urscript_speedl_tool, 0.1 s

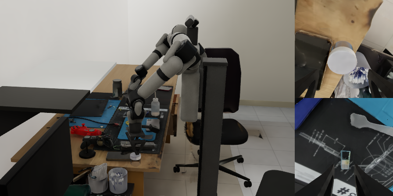R -94 801 2006, 1 100 1, -90 1 -43, 29. L -54 750 1380, -1 100 -1, 27 -1 -96, 71. Camera 824, 0 34 94, 100 0 0

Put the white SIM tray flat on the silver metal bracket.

speedl(in_tool([0.001, -0.004, 0.004, 0.00, 0.00, 0.00]), a=5) # right
rq_move(172) # right
speedl(in_tool([0.004, -0.005, 0.006, 0.00, 0.00, 0.00]), a=5) # left
rq_move(53) # left
